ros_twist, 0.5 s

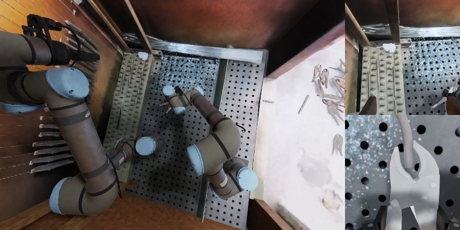R 370 262 97, -2 -1 -100, -58 -81 2, 63. L 370 546 718, 48 0 -88, 2 -100 1, 87. Camera 186 61 1165, 7 17 -98, 27 -95 -14

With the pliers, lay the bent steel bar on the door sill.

right_twist: {linear: {x: 0.131, y: -0.149, z: 0.017}, angular: {x: -0.02, y: -0.03, z: -0.29}}
right_gripper: {position: 0.023}
left_twist: {linear: {x: 0.000, y: 0.000, z: 0.000}, angular: {x: 0.00, y: 0.00, z: 0.00}}
left_gripper: {position: 0.087}
